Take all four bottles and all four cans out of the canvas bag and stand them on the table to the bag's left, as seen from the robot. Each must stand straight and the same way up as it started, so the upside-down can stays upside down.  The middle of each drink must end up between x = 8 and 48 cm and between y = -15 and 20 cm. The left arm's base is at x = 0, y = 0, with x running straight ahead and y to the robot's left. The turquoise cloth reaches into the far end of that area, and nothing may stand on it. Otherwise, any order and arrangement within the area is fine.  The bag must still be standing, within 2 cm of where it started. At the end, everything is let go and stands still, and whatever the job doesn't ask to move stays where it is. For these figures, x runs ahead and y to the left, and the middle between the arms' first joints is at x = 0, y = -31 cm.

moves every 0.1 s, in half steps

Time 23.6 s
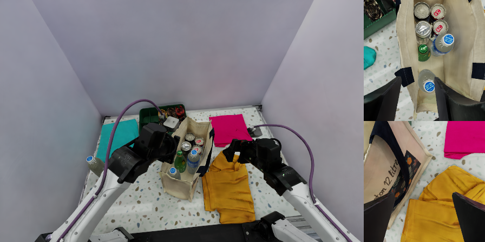C551 R555667343464548580592532523085 L487645331533566568591498458049

L557570495491506509500
L532560499493500507500
L516572504493498509500
L505574507493494507500
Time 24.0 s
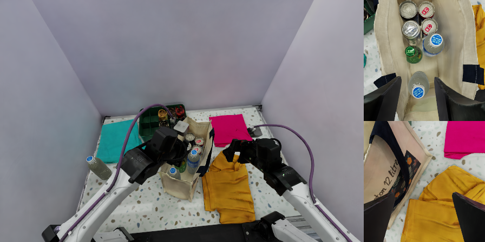C551 R555667343464548580592532523085 L495651330536566565588498453049

L504580504493496509500
L502570500493496507500
L500556498495496506500
L498548500497496506500
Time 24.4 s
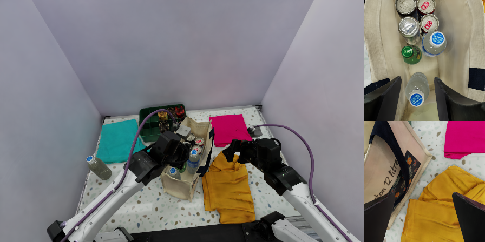C551 R555667343464548580592532523085 L496658331536568564588498453049

L494546497497496506500
L492542495497496508500
L493540493497496506500
L491540493497496508500
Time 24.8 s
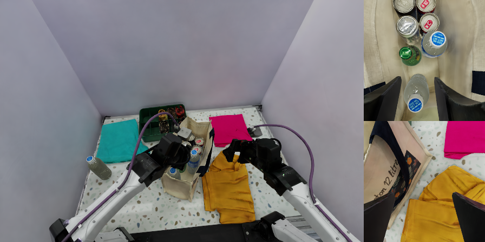C551 R555667343464548580592532523085 L497662331536568565588498453049

L491536491495496508500
L489532493495496508500
L489530493495496508500
L489530491495496508500
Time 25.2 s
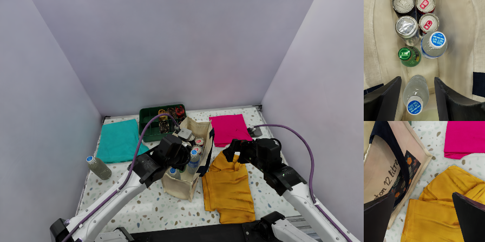C551 R555667343464548580592532523085 L497663332536567565588498453049

L487532491495496508500
L487530489495496508500
L487528489495496508500
L485526489495496508500
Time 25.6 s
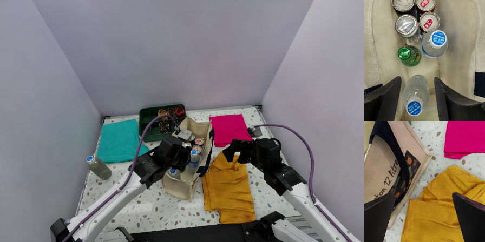C551 R555667343464548580592532523085 L497664331535567565589499454049

L487522491495496508500
L491516493495496506500
L494508495
L494508495
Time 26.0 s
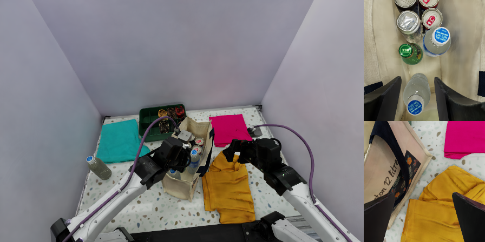C551 R555667343464548580592532523085 L496666331533568565589500455049

L494508495
L496506496
L498504498
hold
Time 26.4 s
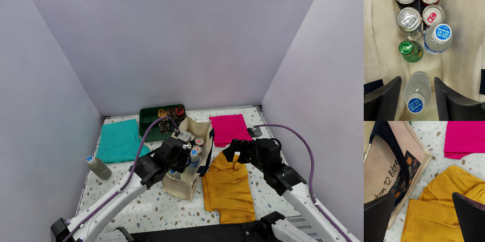C551 R555667343464548580592532523085 L496666330532570564589500455049

hold
hold
hold
L496518498
L492536495
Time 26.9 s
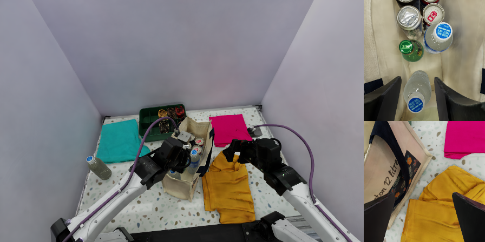C551 R555667343464548580592532523085 L496667330532570564589500455049

L492534495
L491524491
L495504491509502493500
L493504487509502493500
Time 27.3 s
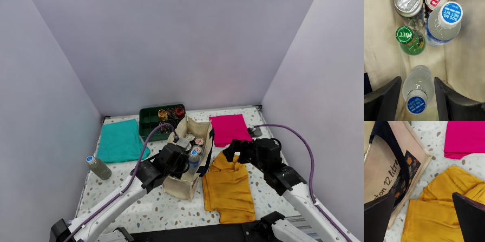C551 R555667343464548580592532523085 L493675327530573562589501455049

L495502489509502493500
L499498492507502495500
L497498492507500495500
L497494490504500496500
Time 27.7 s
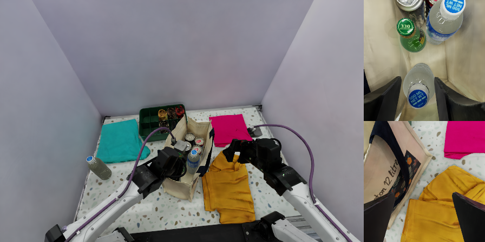C551 R555667343464548580592532523085 L491676325531571563589501455049

L495496487504500496500
L497494490
L495498489
L495500491
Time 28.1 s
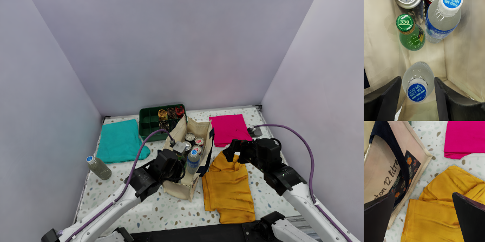C551 R555667343464548580592532523085 L491675323532570563589500455049

L497500494
L496500496
hold
hold
hold
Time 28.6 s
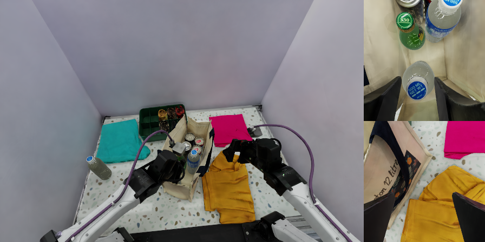C551 R555667343464548580592532523085 L490675322532570564589500455049

L498500498502500498490
L500500500502500498490
L502500502502500498460
L504498504502500498460
